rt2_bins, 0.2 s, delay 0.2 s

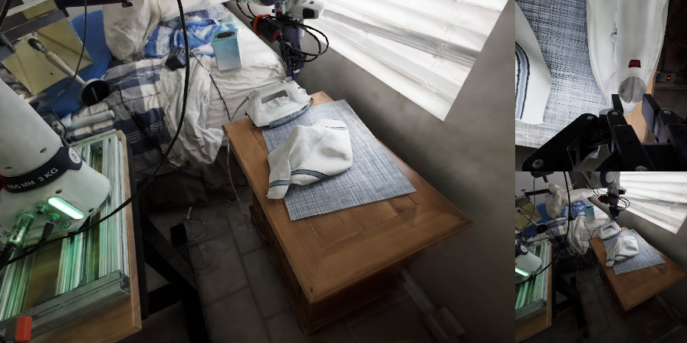R 656 203 112, 1 -1 -100, 0 100 -1, 26. Camera 297 -491 531, 17 64 -75, 92 -38 -12

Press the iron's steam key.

0 128 128 123 128 128 128 178
